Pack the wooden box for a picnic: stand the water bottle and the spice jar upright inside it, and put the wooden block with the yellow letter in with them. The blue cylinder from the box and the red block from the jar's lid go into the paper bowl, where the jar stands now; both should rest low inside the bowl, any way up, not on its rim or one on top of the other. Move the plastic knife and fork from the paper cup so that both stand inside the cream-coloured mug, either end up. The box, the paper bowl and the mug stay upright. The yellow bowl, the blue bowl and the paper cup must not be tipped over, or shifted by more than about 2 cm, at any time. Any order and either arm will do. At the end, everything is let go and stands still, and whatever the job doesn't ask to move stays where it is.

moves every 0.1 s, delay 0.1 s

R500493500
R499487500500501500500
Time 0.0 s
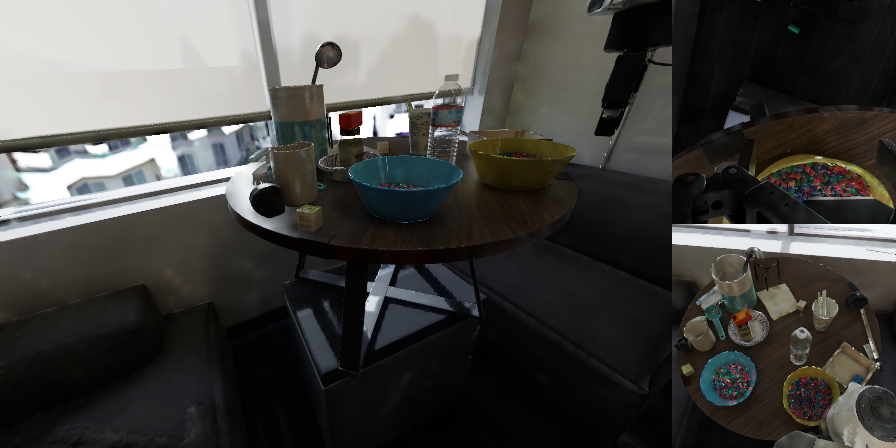C528 R611528361498600494428494430085e658442255

R492483499500504500500
R485481497500506500500
R471482493500509500495
R459484490499512500495
R454486489499513499500
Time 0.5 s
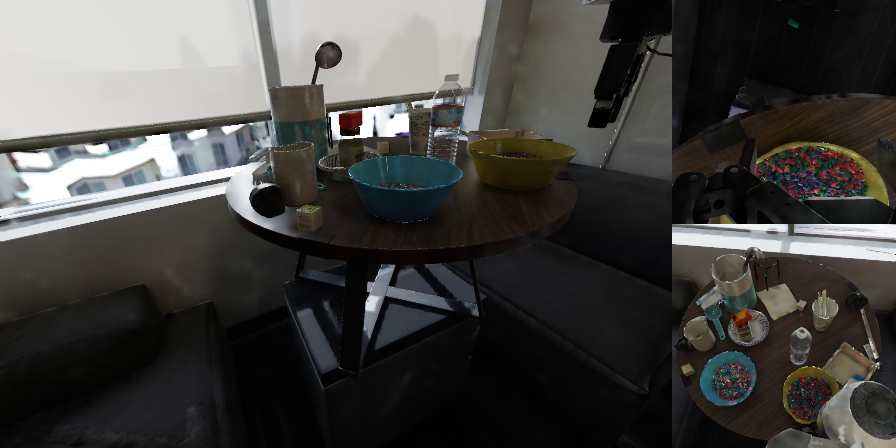C528 R607524361498600496425495435082e657442255

R451489489499513499500
R450492490498514499500
R449493491498514499500
R461495495498511500500
R459495496499511500493
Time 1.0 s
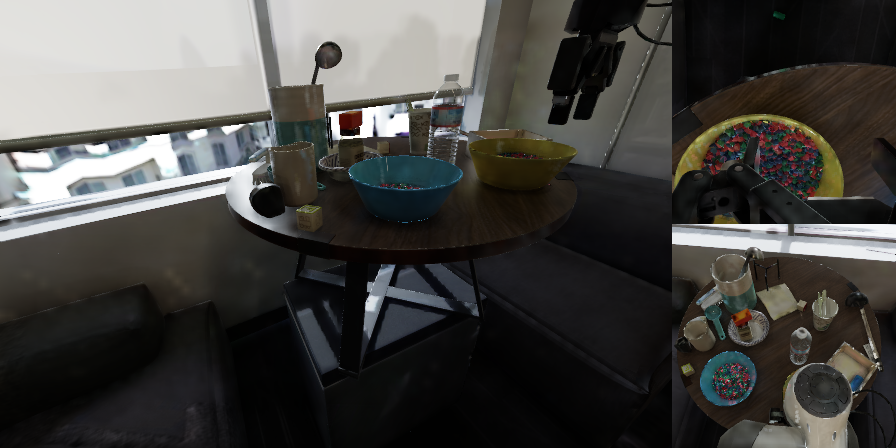C528 R590522357499600496415497447080e653440256

R456496496499512500493
R449495495499514501495
R458496497500511501500
R456496497500511501500
R454497497500512501500
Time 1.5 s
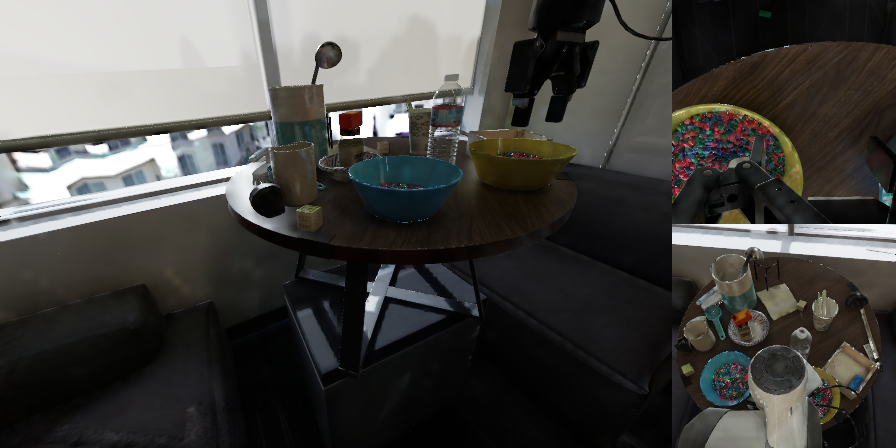C528 R577521354499600496409498459072e649438260

R448496496500514501500
R457497497499511501500
R456497496499511501493
R453497496499512501493
R448496495499514501495
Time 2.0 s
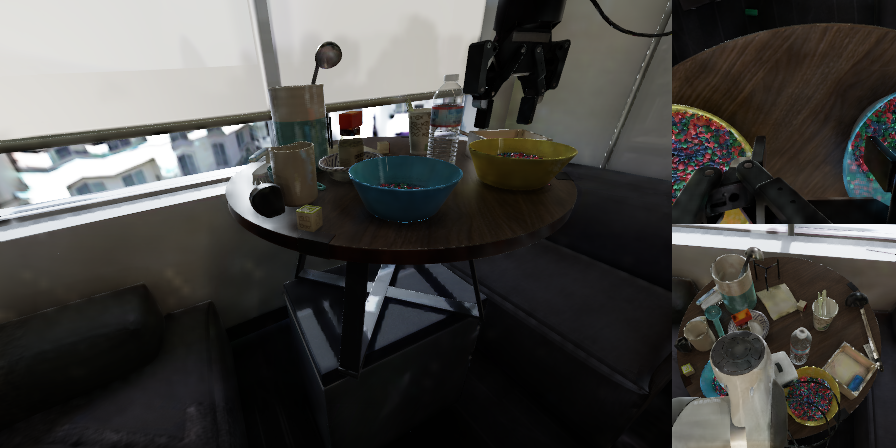C528 R563520352499600497404498472068e643437265

R456497496499511501500
R455497496499511501500
R453497496499512501500
R447497494499514501500
R456497495499511501500
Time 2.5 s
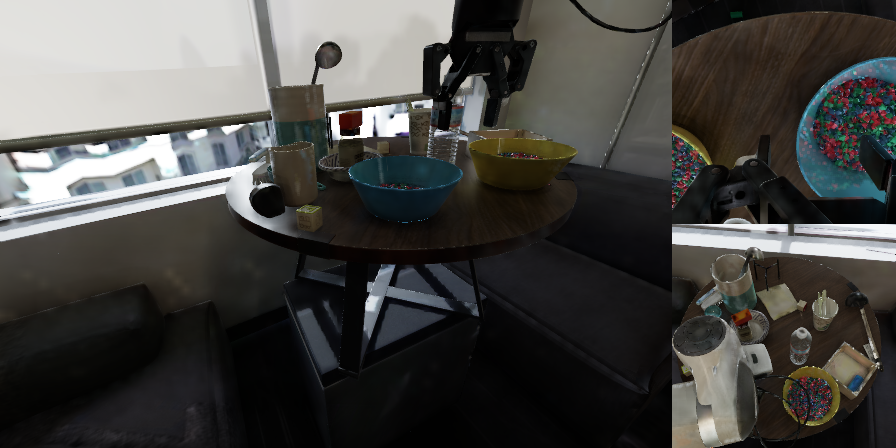C528 R549520350499600498401499486065e637435271

R454497495499511501493
R453497496499512501493
R448497495500513500495
R457498497500510500500
R456498498500511499500
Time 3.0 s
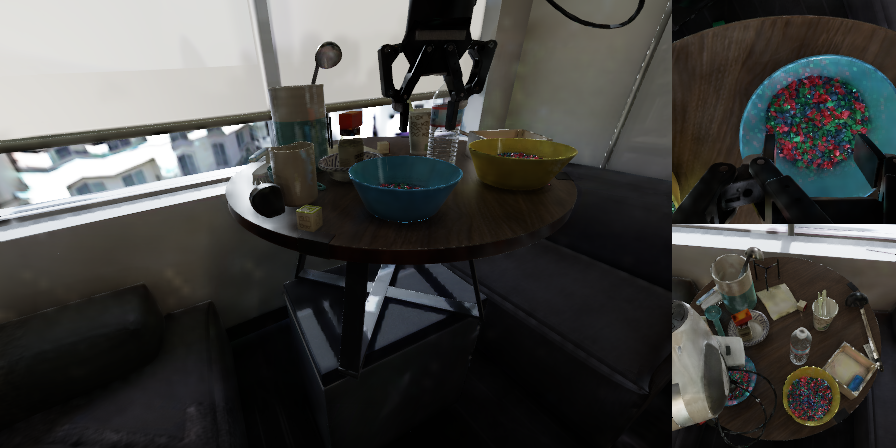C528 R534519347498600498400498500058e631435277

R455498499501512499500
R450497498501513499500
R460498498501510499500
R458499498500510498493
R457499498500512498493
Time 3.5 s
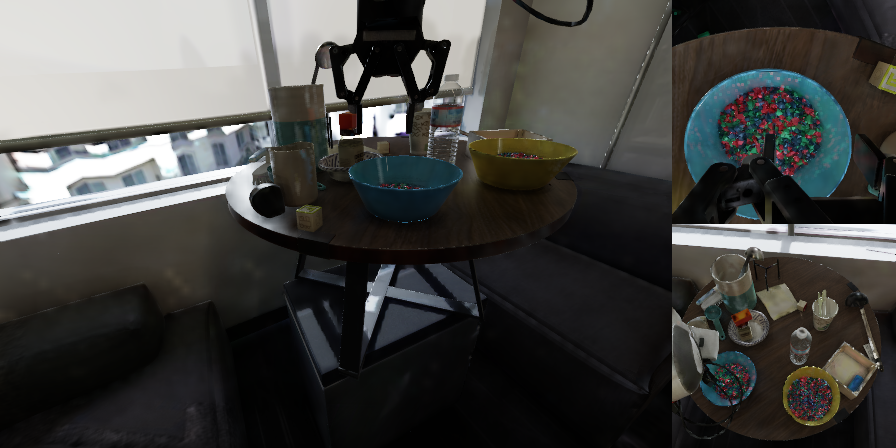C528 R519519345498600499401498513057e623436285

R451498497500513498495
R462499497500510498500
R461502497500511497500
R462504497500511497500
R462504497500511497500
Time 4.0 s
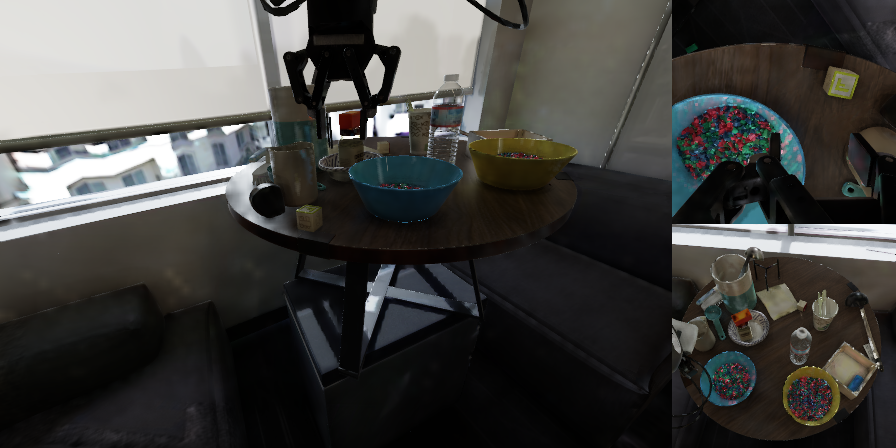C528 R504519343497600500404497526051e615439293

R468504497499509497500
R474506498499508497500
R479508500500507497500
R482508500500507497500
R486507500500506498500
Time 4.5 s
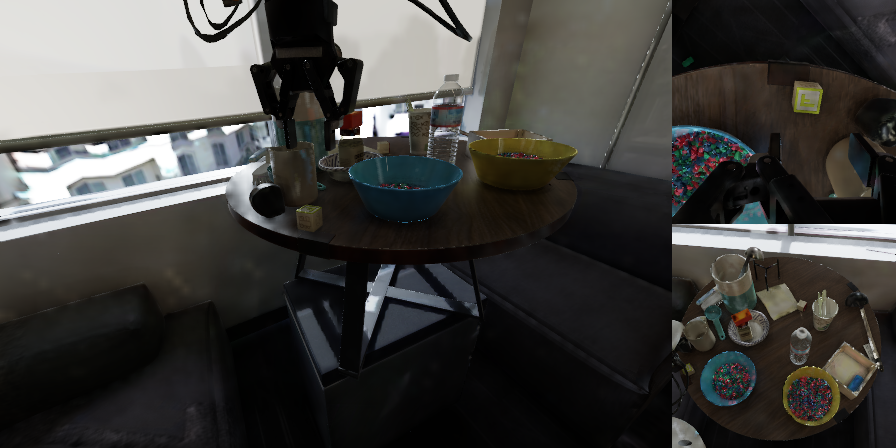C528 R494522342498600499407498536051e608443299

R490507500500505498495
R494506501501504498495
R496507501501503498500
R496508501501503498500
R496508501501503499500
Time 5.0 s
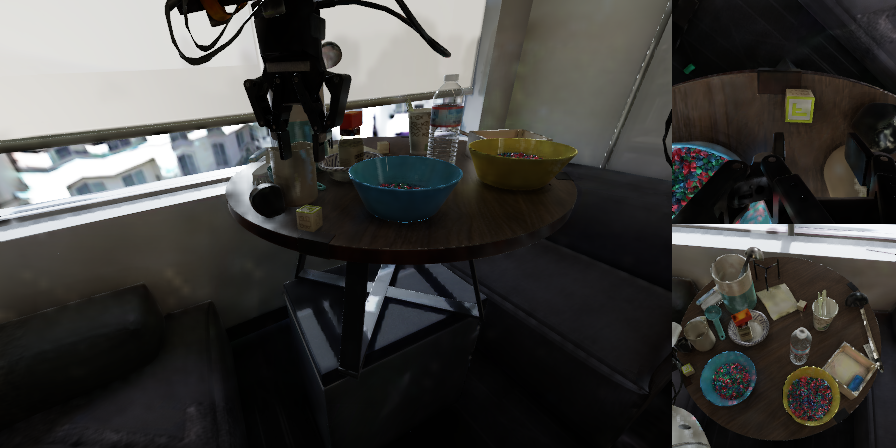C528 R491525341499600499408500540046e605445301

R496507501501503499500
R496504502
R496502502
R496501502
R496500503
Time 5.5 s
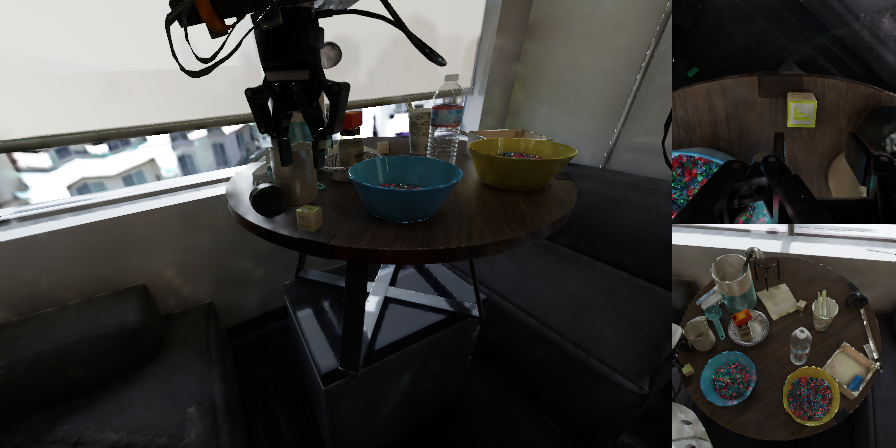C528 R491527341500600498409501542046e604445302

R496500503
R496500502
R497501502
R498501502
hold
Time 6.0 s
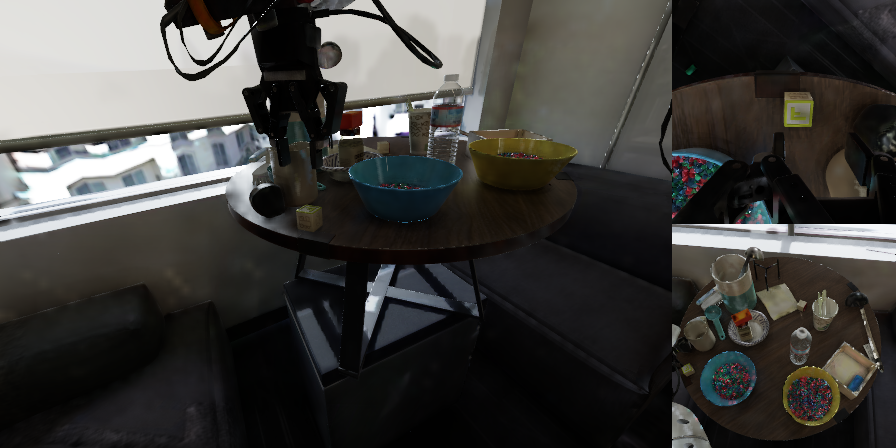C528 R491527341500600499409500543046e603445302

hold
hold
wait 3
R503509495501499500500
R506518491
R506528491
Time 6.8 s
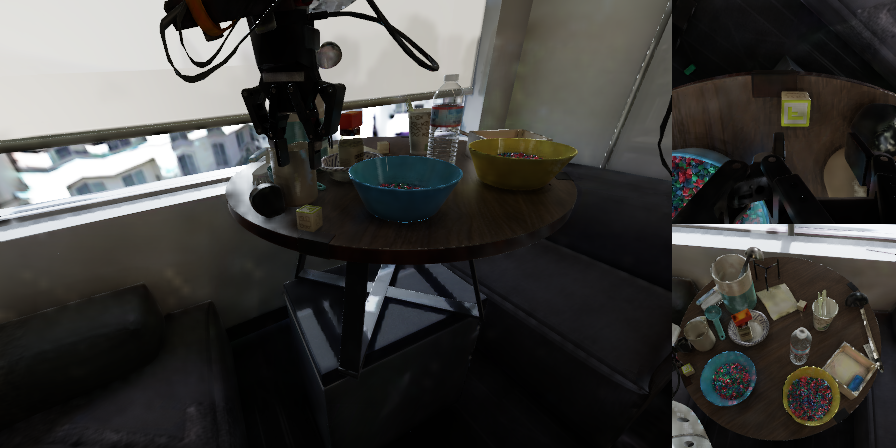C528 R490528342500600500409500542046e603446302

R508532493
R508530496
R507526498
R507521499
R506518499
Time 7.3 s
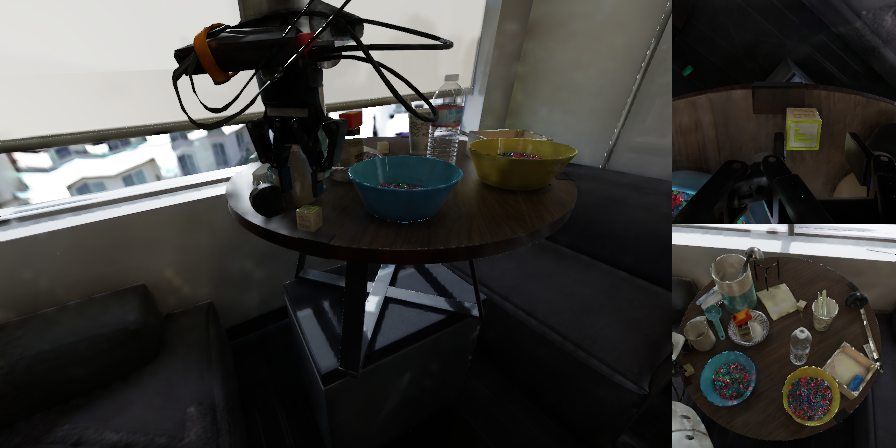C528 R490537340500600500409500542046e602446303

R506515499
R505513499
R505510498
R505510498
R505511498
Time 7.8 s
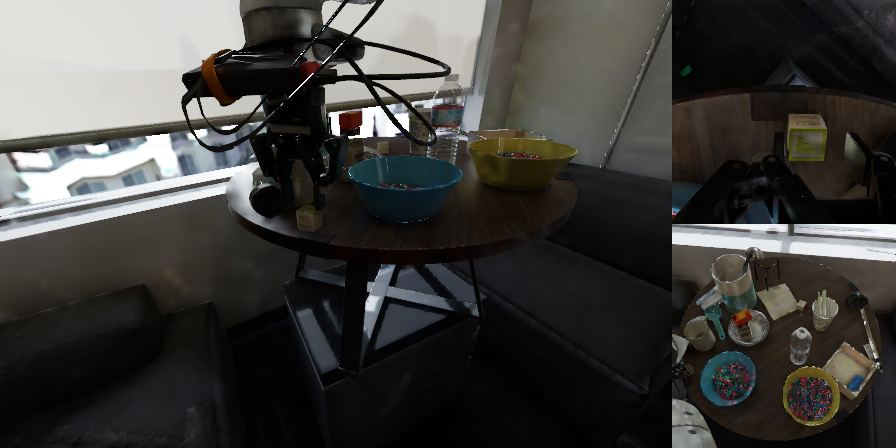C528 R491542340500600500409500542046e602447303

R505510499
R505508499
R505505499
R505503499
R505503499
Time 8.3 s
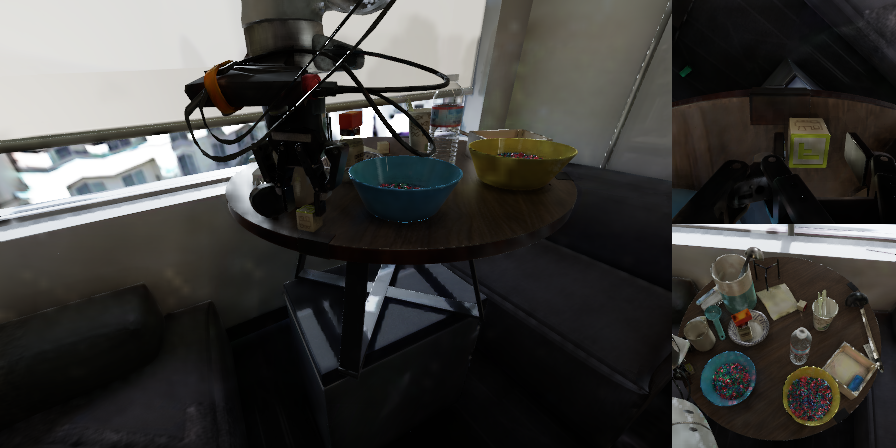C528 R491544340500600500409500542046e601447304

R505502499500500500460
R505501499500500500460
R504499500500500500460
R503497500500500500466
R503497500500500500471
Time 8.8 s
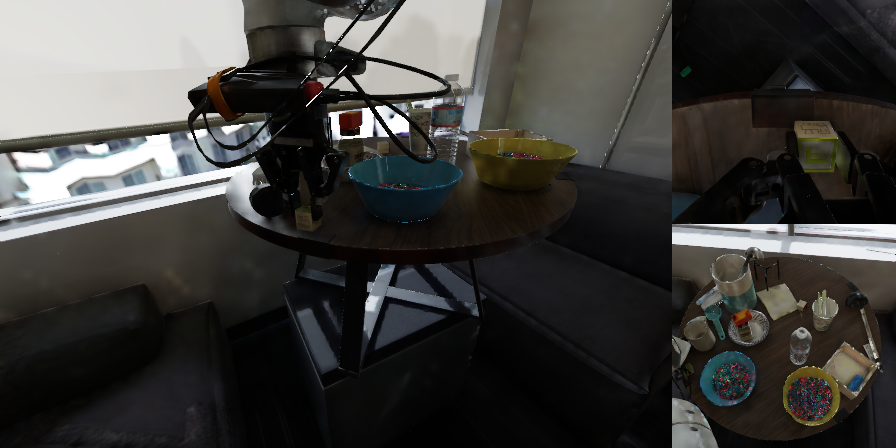C528 R491545340500600500409500542029e601447304

R503497500500500500471
R502498499500500500471
hold
hold
hold
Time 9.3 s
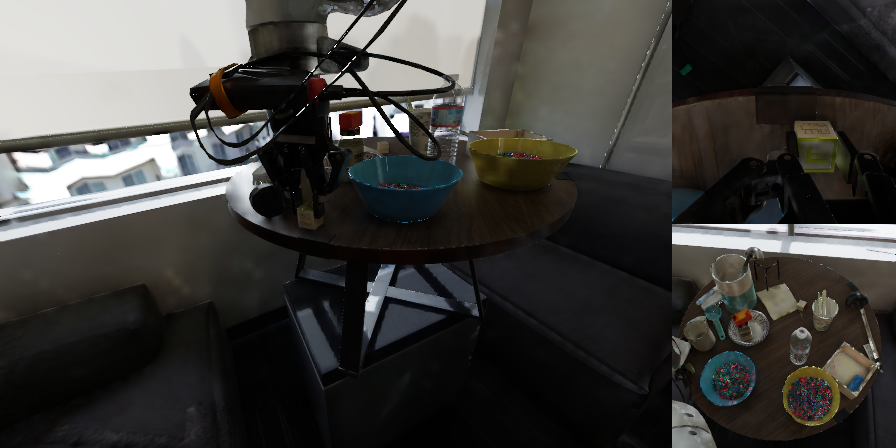C528 R492545340500600500409500542029e602446303

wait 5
R499487500
R499473500
R499449500499499500490
R501430499499497499490
R504421500498496499490
R507420501498495499490
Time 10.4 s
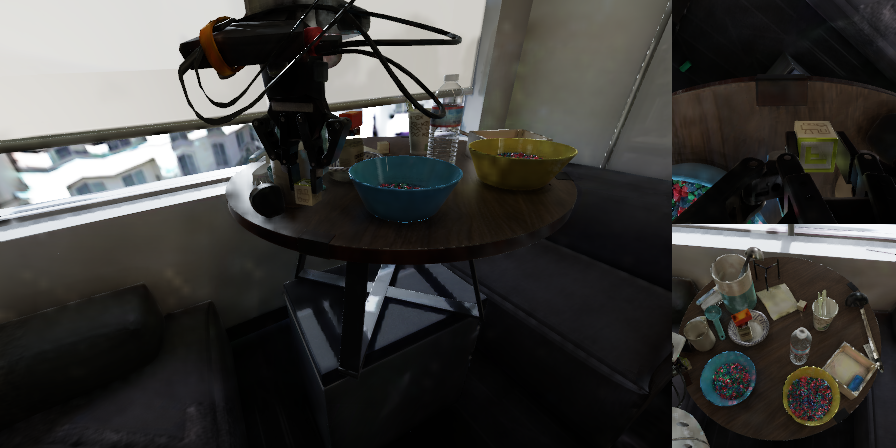C528 R492532341499600502409498542029e605444301

R514429505497495499490
R520439511497495499490
R528451519497495498490
R535459525497495498490
R538470526497495499490
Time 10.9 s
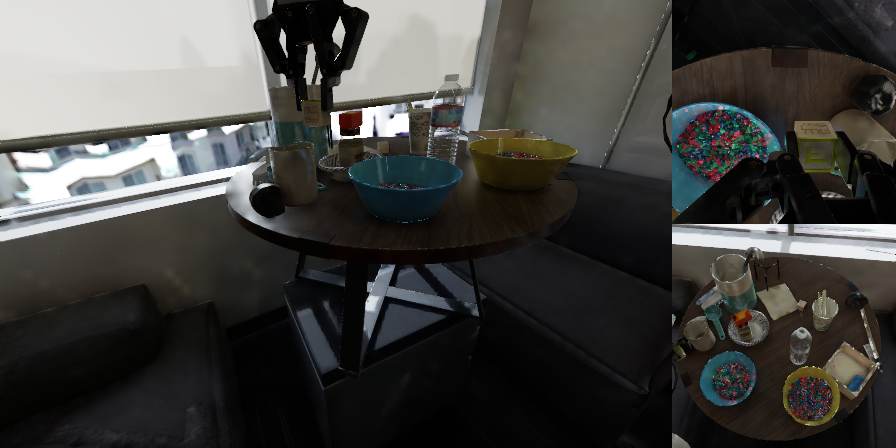C528 R498507345499600503408498539029e610441297

R539478526497495499490
R540483525497495499490
R530491515497496499490
R532494514497496499490
R534496514497496498490
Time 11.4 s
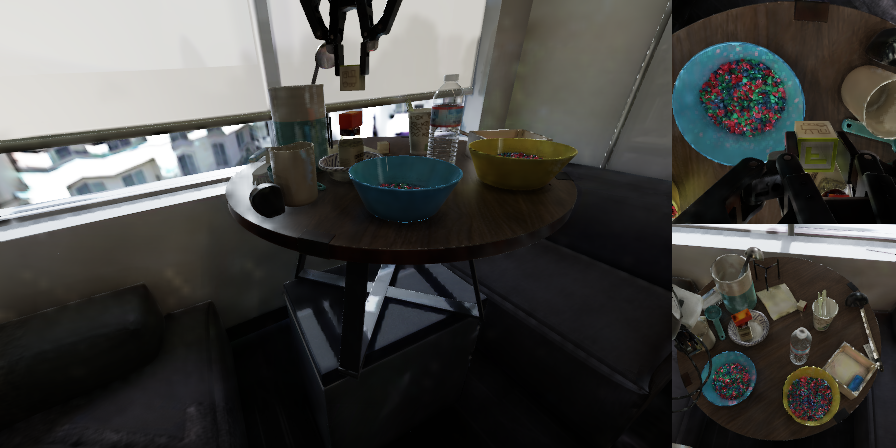C528 R511499356499600502407498536029e616439295

R540495518497495498490
R535495515498496499490
R536494516498496499490
R537494517498496499490
R540494519497495499490
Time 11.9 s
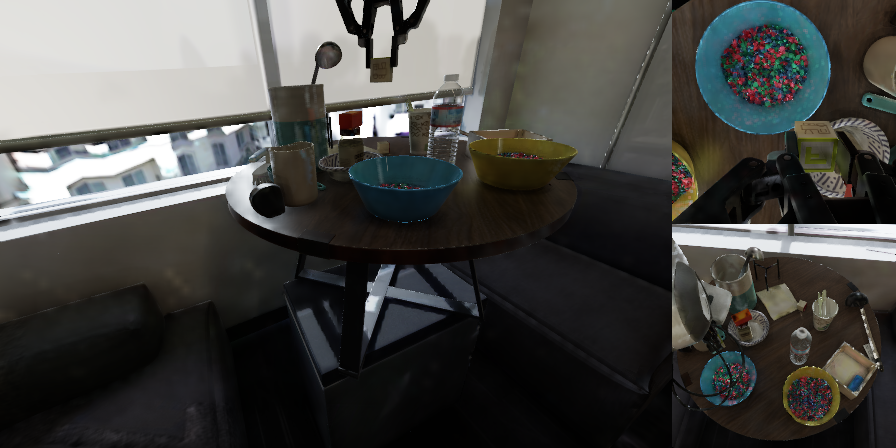C528 R523497364500600503406499534029e620438293

R534495515497496500490
R534495516497496500490
R535495516498495500490
R538494518498495499490
R532495514497496499490
